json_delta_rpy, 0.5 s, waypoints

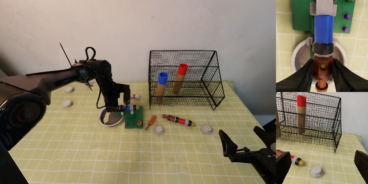R 184 -295 182, 97 0 -22, 4 -99 15, 100. L 350 143 96, -2 -8 -100, -100 -6 3, 27. Camera 20 22 548, 69 2 -73, 1 -100 -2

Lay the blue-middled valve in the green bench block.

{"right": {"position": {"x": 0.0, "y": 0.0, "z": 0.1}}, "left": {"position": {"x": 4.2, "y": -2.4, "z": 8.2}, "rotation": {"roll": 0.6, "pitch": -1.0, "yaw": -2.0}, "grip": 0.00}}
